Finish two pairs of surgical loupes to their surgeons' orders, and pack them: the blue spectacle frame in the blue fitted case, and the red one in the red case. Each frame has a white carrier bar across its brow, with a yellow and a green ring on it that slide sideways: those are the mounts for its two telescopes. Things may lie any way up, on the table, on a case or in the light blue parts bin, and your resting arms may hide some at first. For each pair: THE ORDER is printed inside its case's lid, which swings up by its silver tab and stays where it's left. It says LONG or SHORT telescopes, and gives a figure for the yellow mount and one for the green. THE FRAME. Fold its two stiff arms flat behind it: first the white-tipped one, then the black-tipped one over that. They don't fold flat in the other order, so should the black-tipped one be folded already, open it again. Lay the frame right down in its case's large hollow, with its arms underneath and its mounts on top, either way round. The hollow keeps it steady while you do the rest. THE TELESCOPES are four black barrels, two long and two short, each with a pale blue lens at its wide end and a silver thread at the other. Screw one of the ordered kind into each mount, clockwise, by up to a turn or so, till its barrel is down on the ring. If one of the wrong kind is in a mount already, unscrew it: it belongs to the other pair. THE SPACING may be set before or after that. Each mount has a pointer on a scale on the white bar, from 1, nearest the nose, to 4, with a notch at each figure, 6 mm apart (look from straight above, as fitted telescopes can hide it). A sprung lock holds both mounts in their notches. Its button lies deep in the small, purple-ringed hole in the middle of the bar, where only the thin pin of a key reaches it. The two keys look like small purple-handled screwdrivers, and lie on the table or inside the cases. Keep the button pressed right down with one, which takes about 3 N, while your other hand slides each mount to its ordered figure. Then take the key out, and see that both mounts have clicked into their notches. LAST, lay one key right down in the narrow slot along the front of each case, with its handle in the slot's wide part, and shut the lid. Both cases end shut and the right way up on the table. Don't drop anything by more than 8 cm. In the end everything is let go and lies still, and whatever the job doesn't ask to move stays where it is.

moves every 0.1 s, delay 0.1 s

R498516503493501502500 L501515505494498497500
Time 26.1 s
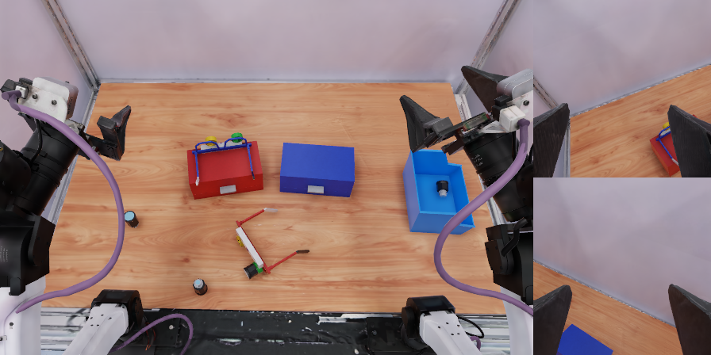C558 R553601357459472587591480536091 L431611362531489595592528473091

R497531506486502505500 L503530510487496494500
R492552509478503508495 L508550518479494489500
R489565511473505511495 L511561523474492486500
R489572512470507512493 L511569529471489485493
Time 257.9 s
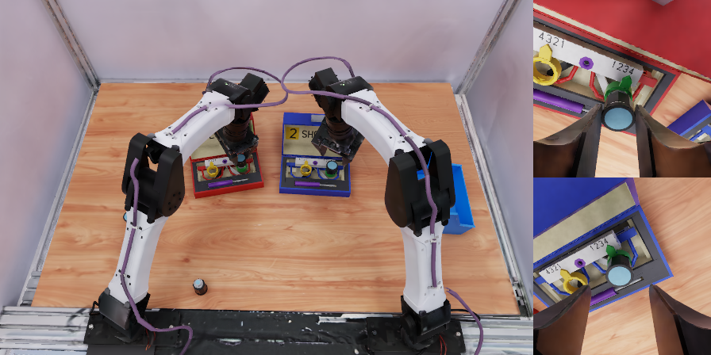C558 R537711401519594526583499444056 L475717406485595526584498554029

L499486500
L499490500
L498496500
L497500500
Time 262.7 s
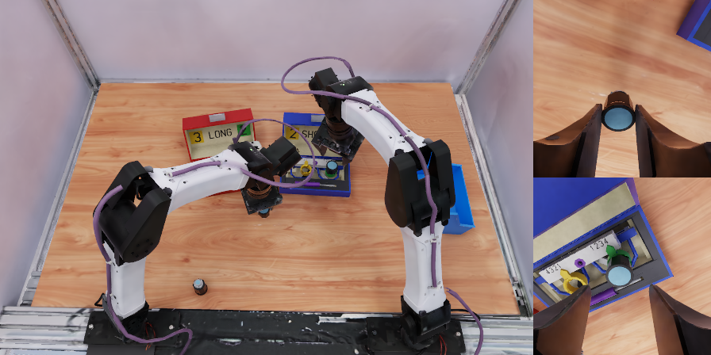C558 R537711401519594526583499444056 L491721370496594535595493530029

L497501492
L497501492
L497501494
L498500497
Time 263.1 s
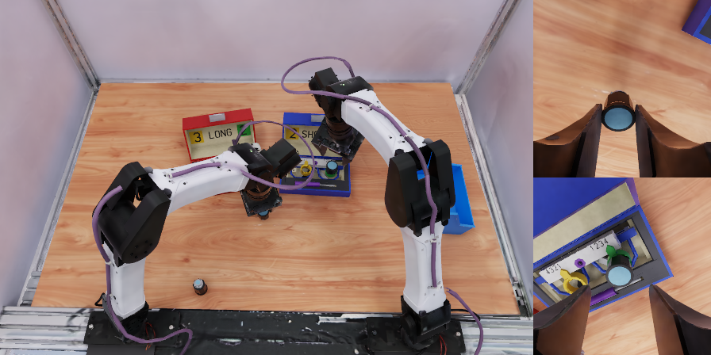C558 R537711401519594526583499444056 L490721368495594534595494531029

hold
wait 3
L500504500
L500507500499500501490
L501507500
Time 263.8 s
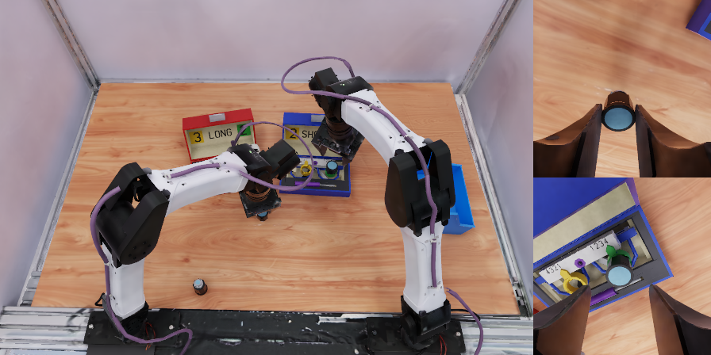C558 R537711401519594526583499444056 L490722368495594533595494531029

L502508501499500501490
L502511501498500502490
L502511501
L502514501498500503490
L502517501497500503490
L502516501497500503490
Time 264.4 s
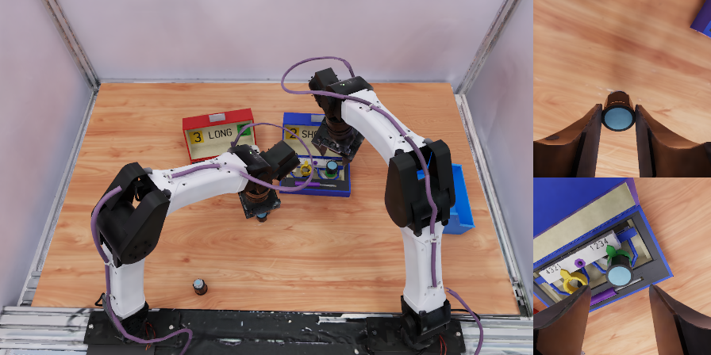C558 R537711401519594526583499444056 L489723368493594532595496532029

L502513502498500502490
L503510502
L503508502
L503508502
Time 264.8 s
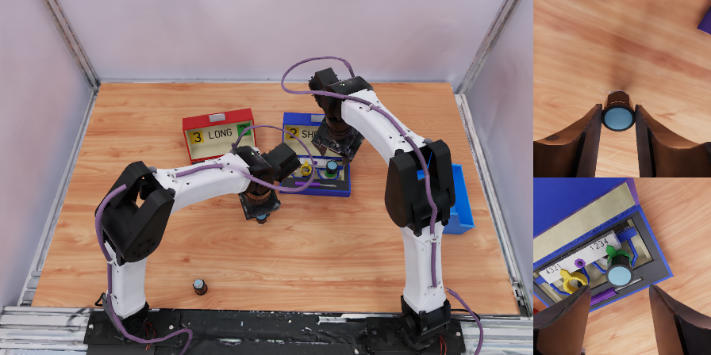C558 R537711401519594526583499444056 L489724368492595532595497532029

L503508502
L503507502
L504505503
L504501503
L504501503
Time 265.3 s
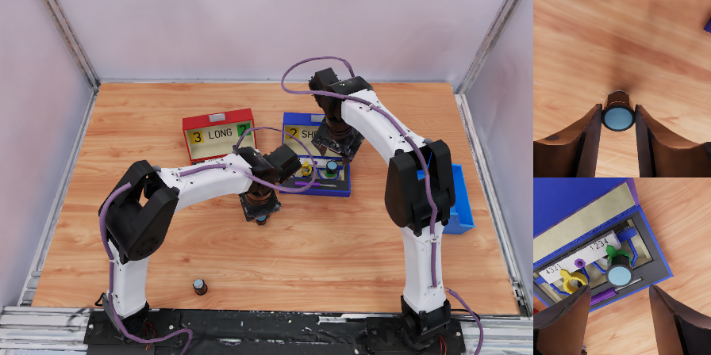C558 R537711401519594526583499444056 L489726368491595531595498532029

L503501502
L502501502
L500500500
hold
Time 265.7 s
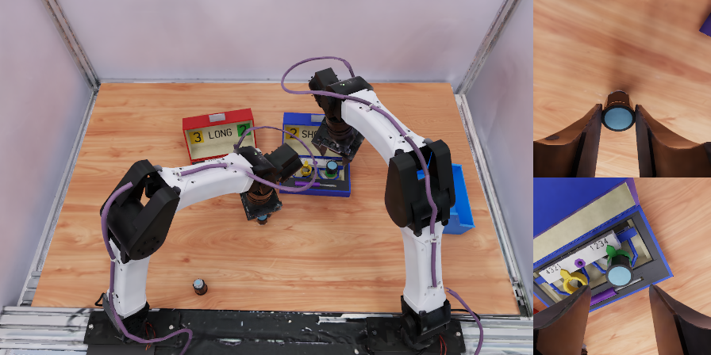C558 R537711401519594526583499444056 L490726368492595531595498532029

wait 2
L500500500500500500522
L500500500500500500522
L500500500500500500520
hold
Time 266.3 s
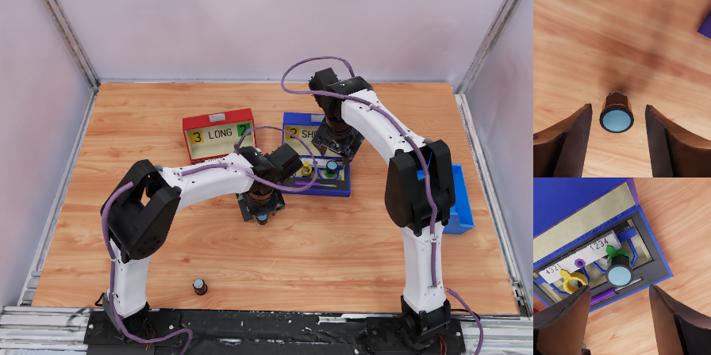C558 R537711401519594526583499444056 L490726368492595531595497532050

L498499499
L498499499
L498499498
L495491494498500502500
L492482491497500504500
R492499494498491501500 L492474490497500504500
R484497488496483503500 L496466492
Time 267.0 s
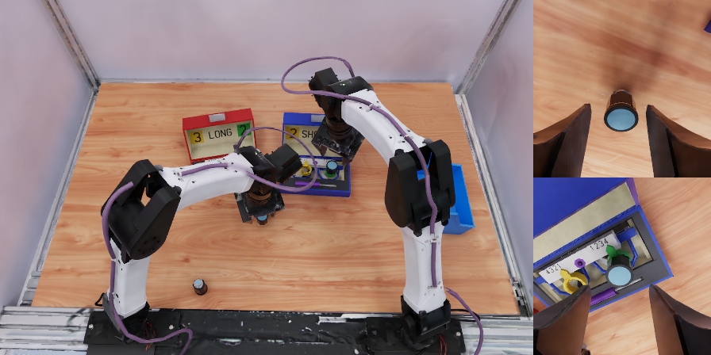C558 R537711401519595526584498446056 L489724367489595529595501532050

R474495479494469503500 L486463496501495502500
R466492471492458503500 L474463498502490502500
R459489465492448503500 L455459499503482503500
R457486464493444503500 L440456499504475503500
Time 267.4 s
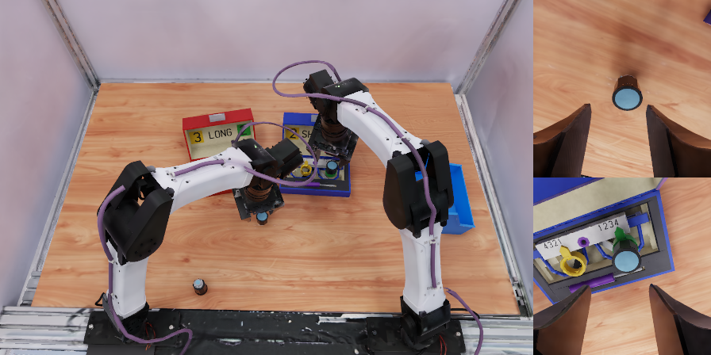C558 R528710395508597525597498477056 L485715366487595528592500539050

R457487466496442503495 L424464499504468505500
R458489469499441504495 L415475494503465507500
R458494469500441504495 L412486490501463508500
R458496470501441505500 L413491489501463508500
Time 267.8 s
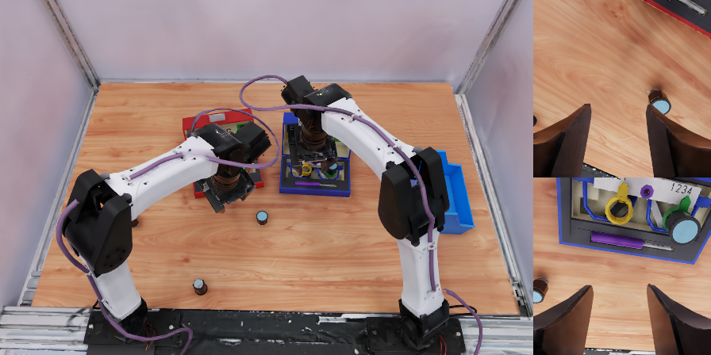C558 R518708387495597522597499523051 L466708367478594526577500564050

R457500470502441506500 L414491489501463508500
R457504469502440506500 L415490489501464508500
R457507468503440507500 L417490488501464508500
R457508468505440508500 L417492487501465509500
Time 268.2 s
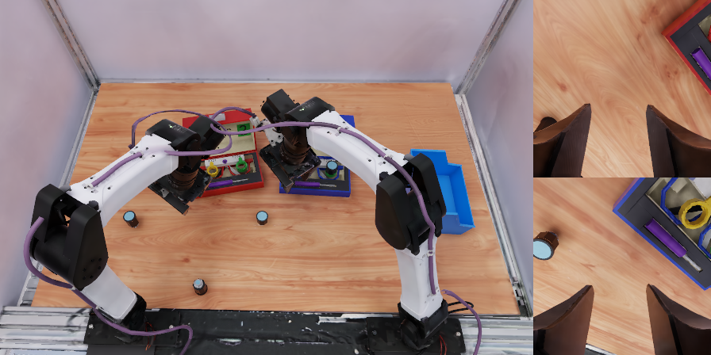C558 R507710378483597515572502570050 L442705367467593517547501588050

R457508468506441509500 L422501494503466508500
R457507469507442511500 L426509502507467506500
R460504475507449511500 L439515502506474506500
R465503479506457511500 L452517502505479505500
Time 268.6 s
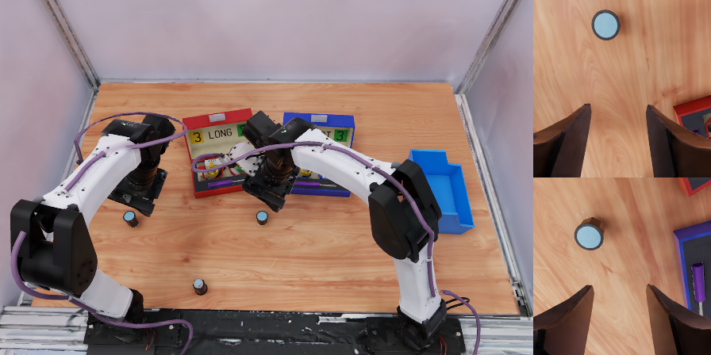C558 R497714369473596506527502596050 L420708366459591505513501599050

R480501485504471507500 L472510498502489504500
R493500489501482503500 L487505493499495503500
R498498492500490502500 L493502492498498502500
R498497493500493502500 L494501491498499502500
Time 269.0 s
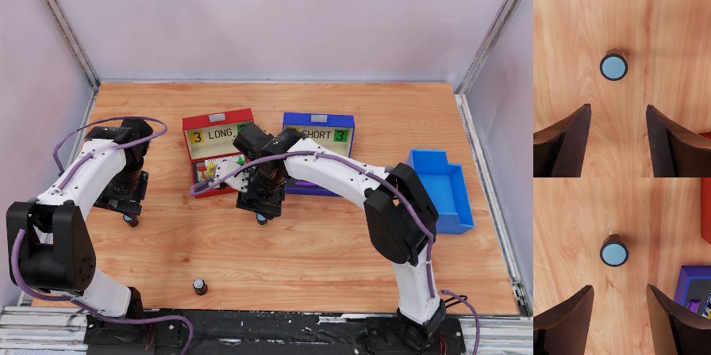C558 R494715368470595503507499600050 L415710366458591503503499600050

R498497492499495503500 L494501492498499502500
R498497492499496503500 L495501492498499502500
R498497492499496503500 L495500493
R497496493499496503500 L496500493
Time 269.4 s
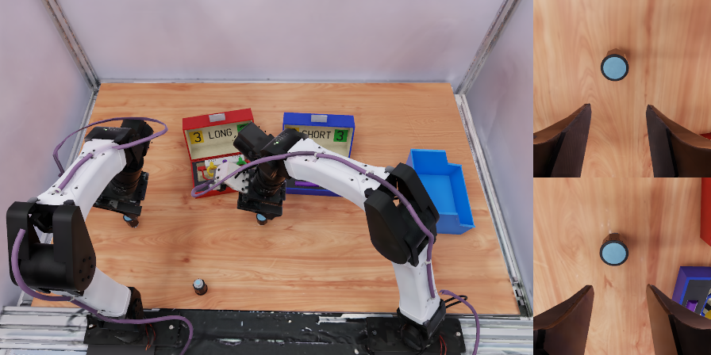C558 R494715367470595502505499600050 L415710366458591502503499600050

R496496494499497503500 L496500495
R496498495499498502500 L496499496
R497500496 L496498497
R497501498 L497498497
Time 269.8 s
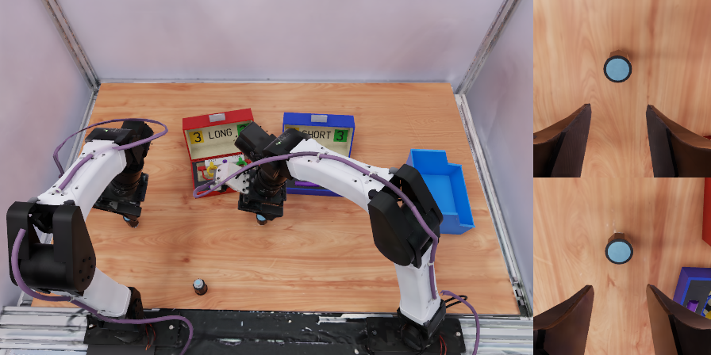C558 R494714366468595501503500600050 L414711366458591502503499600050

R498501499 L498499497
L499500497
L499500498
hold
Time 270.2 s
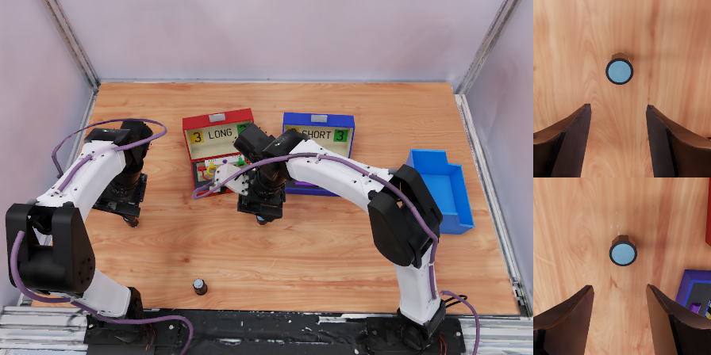C558 R493714365468595501502500600050 L414710365457590501503500600050

hold
hold
hold
R491508503500500503500
R484513505501499506500
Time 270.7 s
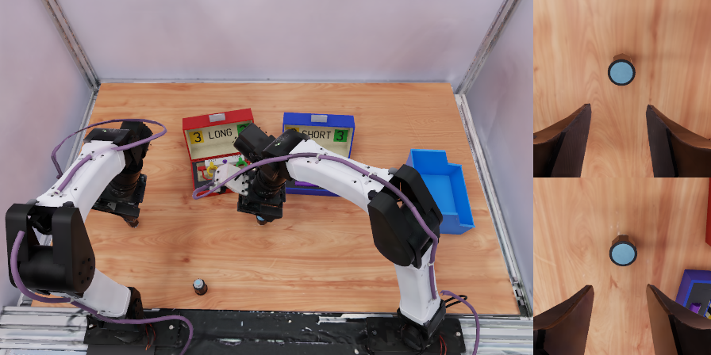C558 R493714366467595501502500600050 L414710365457590501502500600050

R484514505500499506500
R487521503500500504500
R491525502
R493529501499501500500
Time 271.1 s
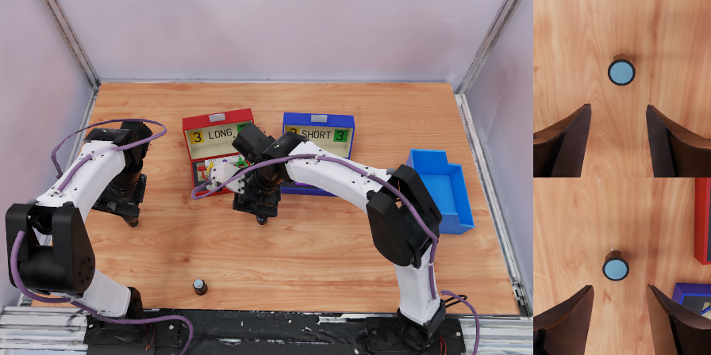C558 R489716367461592503501497600050 L413710365457590501502500600050

R495526500
R496523500
R497520500
R498518500
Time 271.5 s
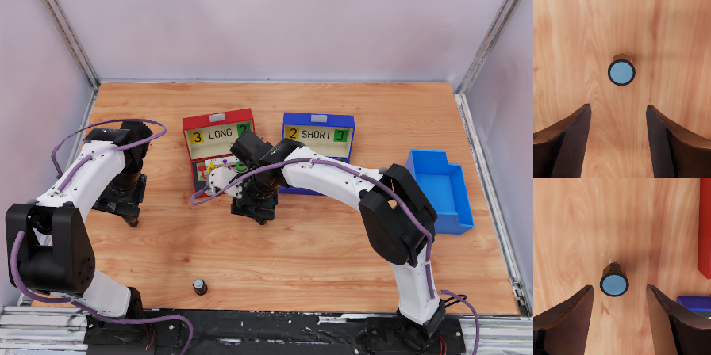C558 R487720368461592504500496600050 L413710365457590501502500600050

R502519498497502497500
R505520495496502496500
R507520493495502494500
R507519493495502494500
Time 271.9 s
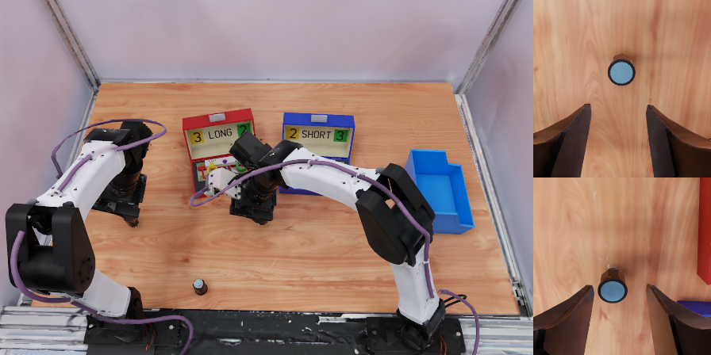C558 R487721368461592503500496600050 L413710365457590501502500600050

R506517494495502495500
R506515495496502495500
R506512496496503496500
R506512496496503496500
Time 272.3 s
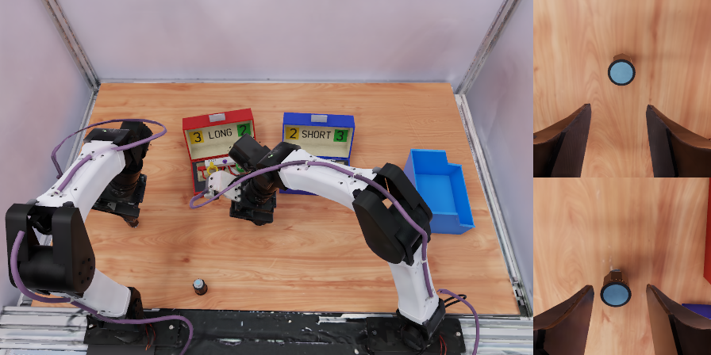C558 R487723367462592502500498600050 L413710365457590501502500600050

R506512496496502496468
R506511496497502496468
R505507497498501497477
R504505498498501498490
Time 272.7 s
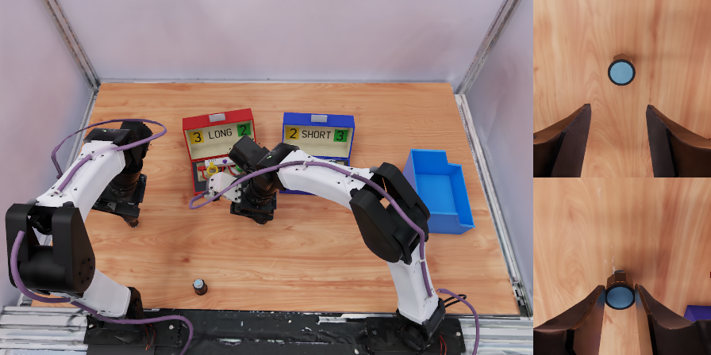C558 R487724367463593501501499600029 L413710365457590501502500600050

R504505498499501498490
R504505498499501498490
R504505498
R504505498
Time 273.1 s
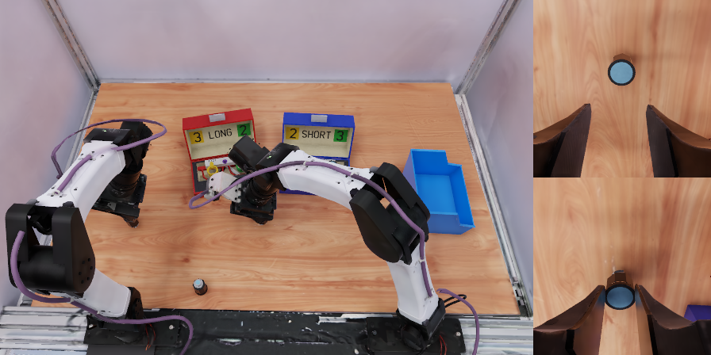C558 R487724367463593501502499600029 L413710365457590501502500600050

R504505498
R504505498
R503505498
R503504498
R503504498
R503504498
R507494495497500497490
R511482493496500495490
R519470504496495495490
R525459517498489497490
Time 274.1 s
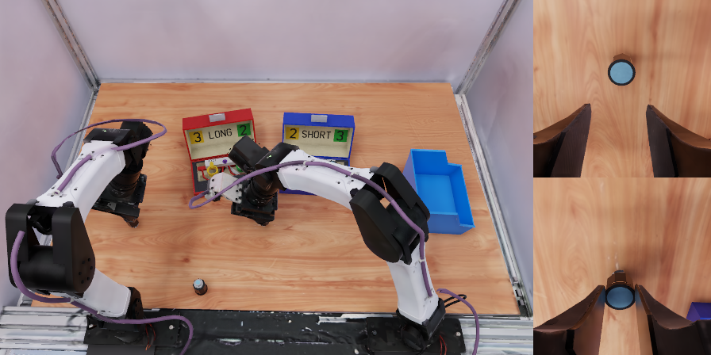C558 R491724364469595496502505600029 L413710365457590501502500600050

R524456534502484502490
R526458543504481506490
R526465543504478506490
R516474529504481506490
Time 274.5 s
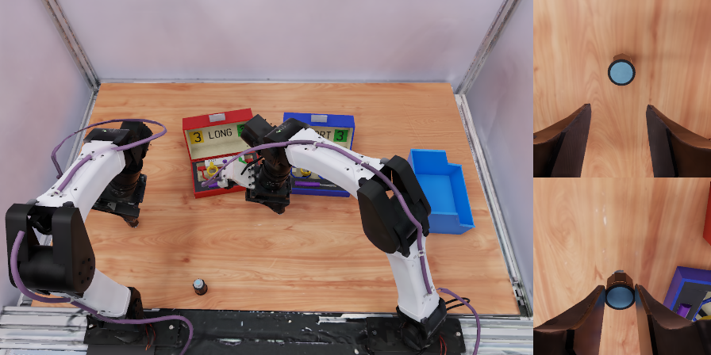C558 R501717373473596492492506600029 L413710365457590501502500600050

R513475528504480507490
R514472529505479508490
R517468538505478510490
R513471534506482510490
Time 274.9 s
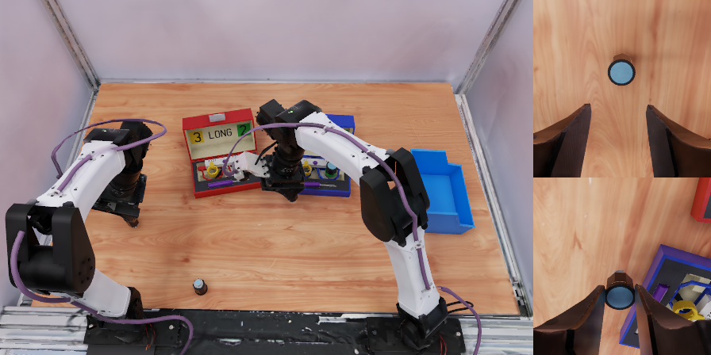C558 R507715381474596486477508597029 L413710365457590501502500600050

R517472533505482510490
R517472530505481510490
R515471531505480511490
R514477530505482510490
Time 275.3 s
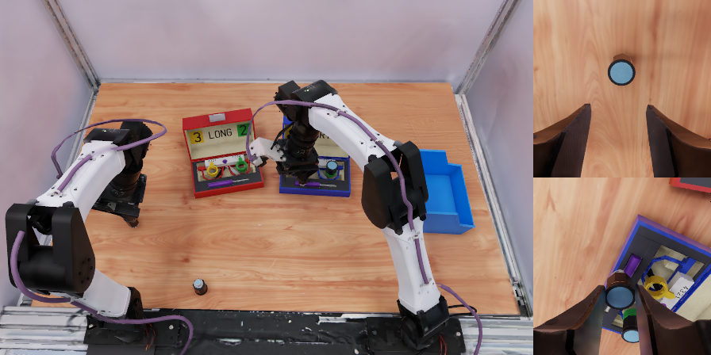C558 R514712390473595484464505593029 L413710365457590501502500600050

R515483525505485509490
R507485515505488508490
R499488514507491508490
R492487516509493509490
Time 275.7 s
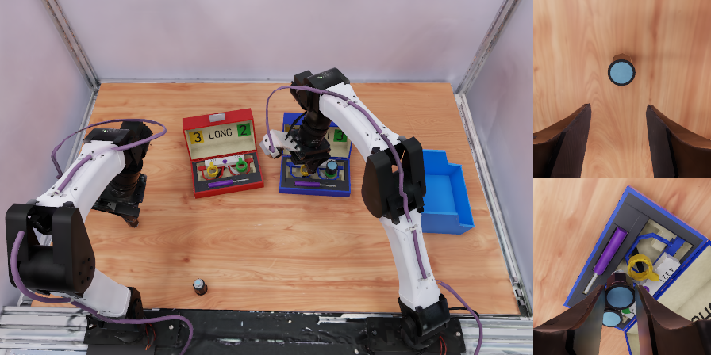C558 R519713395473594481456505590029 L413710365457590501502500600050

R490489518511495509490
R490491520511496509490
R490492520511497508490
R491486520511497508490
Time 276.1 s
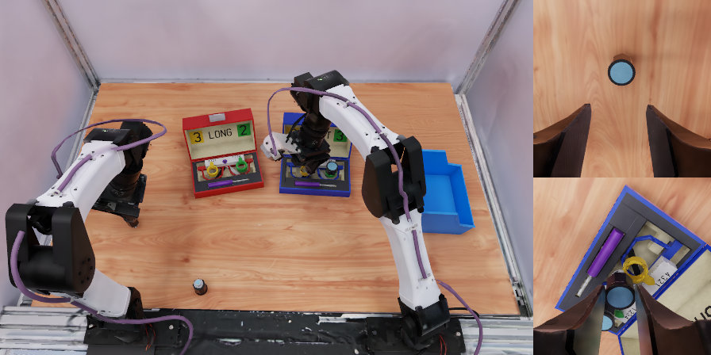C558 R519715396472594482454503589029 L413710365457590501502500600050

R493486516509498507490
R494486513508498507490
R495487511507497506490
R495487511507497506490
R495487511507498506490
R495486511507498506490
R495487511507497506490
R495487511507497506490
R495487511507498506490
R495487511507498506490
R495487511507498506490
R495487510506498506490
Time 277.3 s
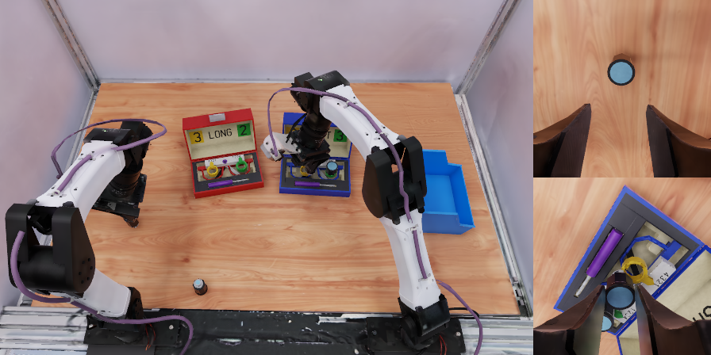C558 R518715397471594483453501588029 L414710365457590501502500600050

R497488507505499504490
R499488503503500503490
R500489499
R500491497
